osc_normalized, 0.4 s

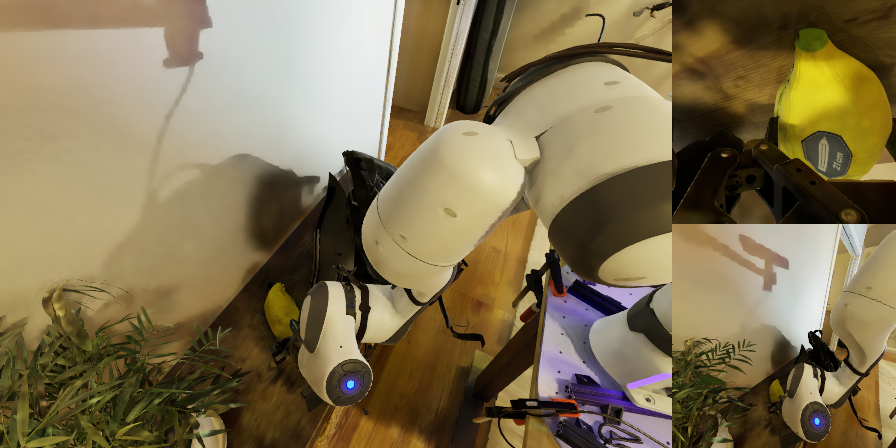R 603 201 29, 56 -31 -77, 49 87 0, 75. Camera 369 430 782, 31 -58 -76, -88 -47 0

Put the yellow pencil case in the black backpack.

[0.002, 0.002, 0.002, 0.001, -0.001, 0.001, 0.36]
